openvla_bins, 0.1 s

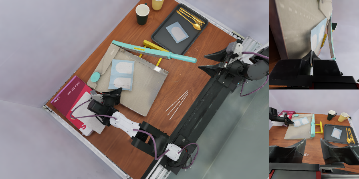R 317 -128 714, -86 -41 30, 48 -85 21, 56. L -90 1 912, 10 -72 68, 5 -68 -73, 1. Camera 954, 0 -22 -97

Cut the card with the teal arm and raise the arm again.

128 128 128 128 128 128 161 128 128 128 128 128 128 0
